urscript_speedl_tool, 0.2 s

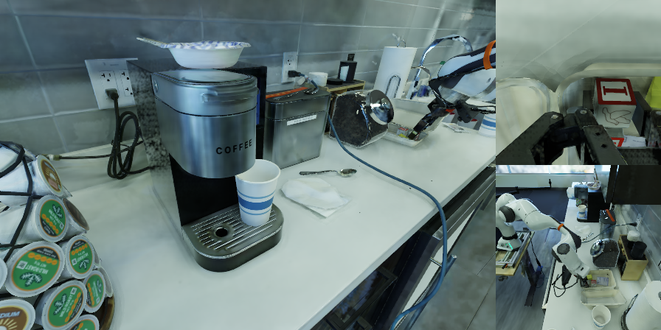R 684 363 912, -24 93 28, -77 0 -64, 38. Camera 387, 1 49 87, 100 -1 0

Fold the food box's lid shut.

speedl(in_tool([-0.011, -0.002, -0.121, -0.02, -0.02, 0.11]), a=5)
rq_move(147)
